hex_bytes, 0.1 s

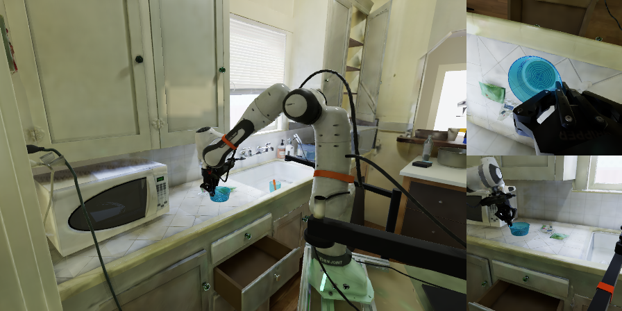R -105 471 1089, 8 97 22, -58 22 -78, 4. Camera 581, 0 24 97, 100 0 0

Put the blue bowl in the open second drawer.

89E8067F580480A82CFFF
